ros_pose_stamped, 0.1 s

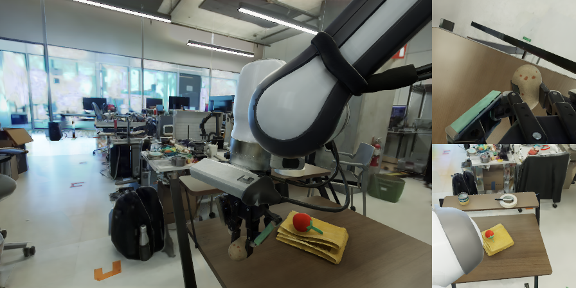R 592 331 101, 2 2 -100, 91 41 3, 29. Camera 277 547 371, 89 -42 -17, -42 -91 5
pose: {position: {x: 0.5923, y: 0.3308, z: 0.1010}, orientation: {x: 0.544, y: 0.839, z: 0.016, w: 0.003}}
gripper: {position: 0.0290}

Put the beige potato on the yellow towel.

pose: {position: {x: 0.5888, y: 0.2711, z: 0.1254}, orientation: {x: 0.537, y: 0.844, z: -0.002, w: -0.001}}
gripper: {position: 0.0000}
